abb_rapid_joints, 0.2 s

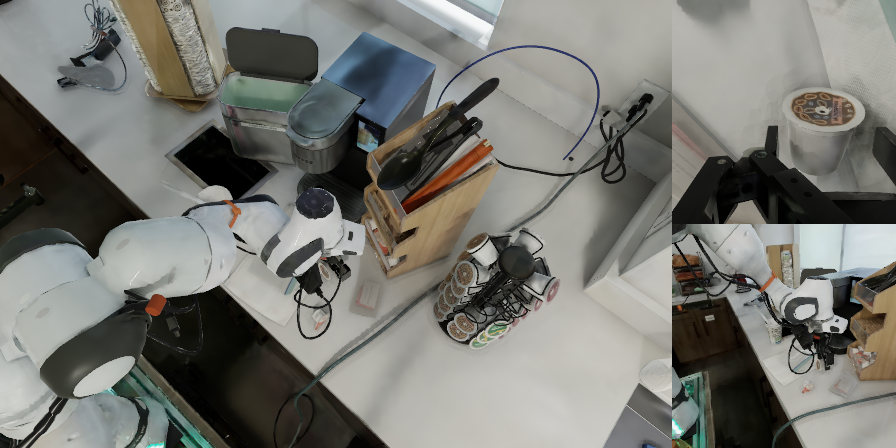R joints -11 16 2 -126 -3 149 5, 571 -98 24, 10 -3 -99, 23 97 -1, 70. Camera 263 -377 1056, 35 30 -89, 65 -76 0
MoveAbsJ [-11.3,15.7,1.5,-126.3,-2.8,148.6,4.7], vmax, fine, tool0;
g_MoveTo 69.6;

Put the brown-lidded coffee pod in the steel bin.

MoveAbsJ [-11.5,16.2,1.7,-125.7,-2.1,148.4,4.1], vmax, fine, tool0;
g_MoveTo 69.9;
